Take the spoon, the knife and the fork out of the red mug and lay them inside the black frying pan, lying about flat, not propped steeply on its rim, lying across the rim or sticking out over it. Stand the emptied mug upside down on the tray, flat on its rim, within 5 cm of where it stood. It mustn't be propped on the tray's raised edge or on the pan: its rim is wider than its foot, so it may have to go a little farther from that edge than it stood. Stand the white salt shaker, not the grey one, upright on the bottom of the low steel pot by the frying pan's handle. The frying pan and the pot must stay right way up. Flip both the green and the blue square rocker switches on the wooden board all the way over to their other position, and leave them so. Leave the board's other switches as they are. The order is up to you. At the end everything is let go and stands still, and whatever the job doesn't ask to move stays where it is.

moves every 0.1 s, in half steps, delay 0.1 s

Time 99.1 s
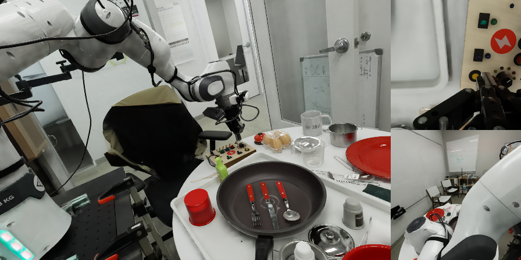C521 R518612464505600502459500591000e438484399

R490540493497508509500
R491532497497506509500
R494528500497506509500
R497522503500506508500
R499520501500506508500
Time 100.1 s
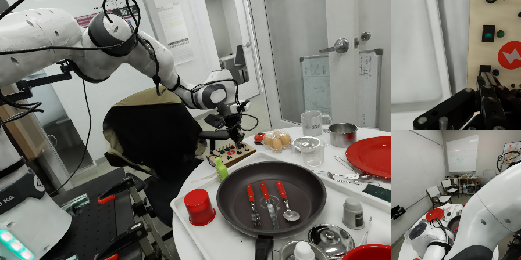C521 R516621462501600498465502594000e439491399

R497506506502502507500
R496502507502502507500
R497500506502502507500
R499498504502502507500
R497498503502502507500
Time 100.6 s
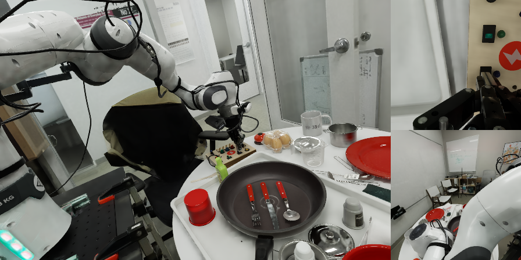C521 R516622462500600498466502594000e440493398

R500500503503502506500
hold
R497502503
R496506504
R496510504
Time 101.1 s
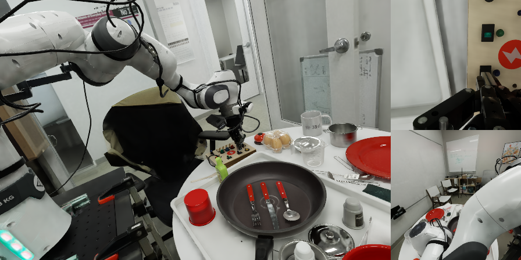C521 R516622462497600499467500594000e441494398

R497514503
R499516501
R500518500
R501518501
R501512501
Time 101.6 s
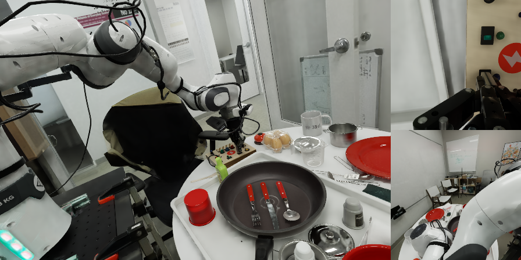C521 R515625462497600499467500594000e441496397

R501506501
R500506500
R500504500
hold
hold
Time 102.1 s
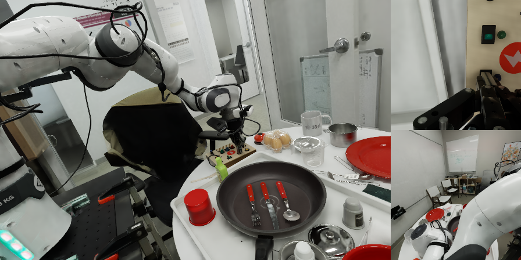C521 R516626463497600499467500594000e441497397

R499506499
R499508499
R499508499
R500508500
R499508499
R499508499
R499508499
R499508499
R499508499
R499508499
R499508499
R499508499
R499508499
R499508499
R499508499
R500488500
R503470500
R484462493
R467454488
R451454482499500501500
R443456476
R443460473
R451462473
R460470473
